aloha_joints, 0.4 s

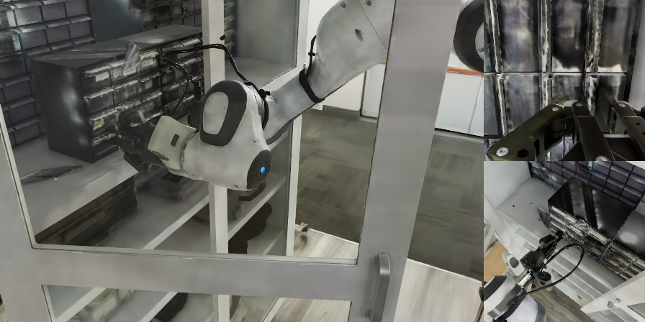R joints 20 38 1 -87 -147 143 63, 844 264 47, 100 2 -6, -6 0 -100, 20. Camera 166 807 412, 50 -74 -45, -83 -56 0
[0.343, 0.660, 0.023, -1.524, -2.563, 2.489, 1.094, 0.23]

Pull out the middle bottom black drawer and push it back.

[0.314, 0.573, -0.013, -1.655, -2.607, 2.482, 1.155, 0.23]
